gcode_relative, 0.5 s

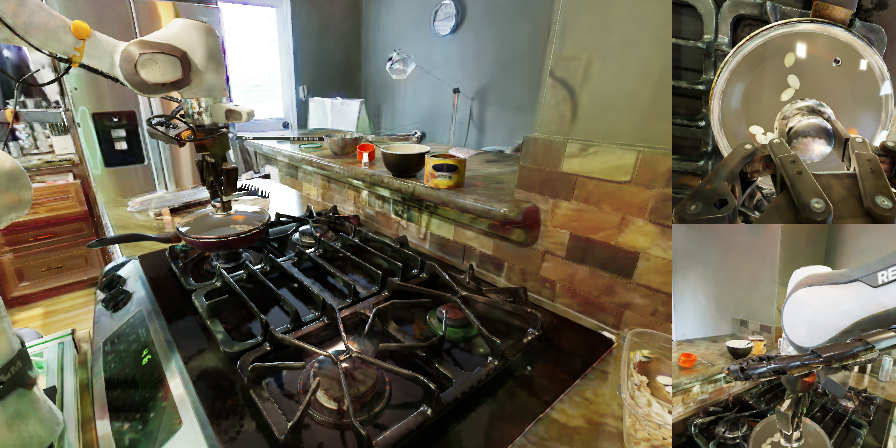R 390 217 143, 1 0 -100, -17 99 0, 44. Camera 177 -539 384, 52 77 -36, 83 -56 -2

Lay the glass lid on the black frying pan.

G91 G1 X-0.1 Y0.3 Z0.1 A0.2 B0.2 C-0.1 S68.1
